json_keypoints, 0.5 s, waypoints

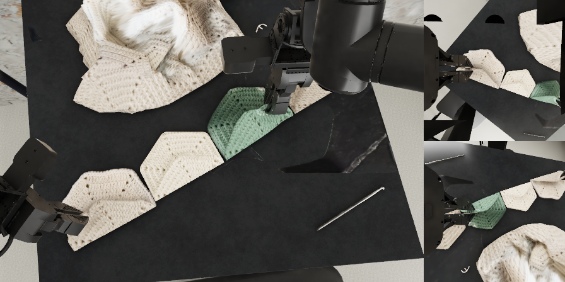R 451 -128 33, -13 17 -98, 99 1 -13, 9. L 285 262 37, -1 -23 -97, -72 -67 17, 9. Camera 155 -24 859, 28 3 -96, -14 -99 -7
{"right": {"points": [465.9, -148.3, 150.6, 436.4, -128.1, 35.2, 465.1, -127.8, 31.5]}, "left": {"points": [286.3, 290.0, 154.1, 274.8, 252.3, 39.8, 295.7, 271.9, 35.0]}}

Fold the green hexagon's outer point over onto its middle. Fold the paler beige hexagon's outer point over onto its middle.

{"right": {"points": [466.1, -149.2, 150.9, 425.2, -129.3, 36.8, 477.2, -128.8, 30.3]}, "left": {"points": [285.1, 290.2, 153.9, 264.7, 244.7, 41.7, 302.4, 280.0, 32.8]}}
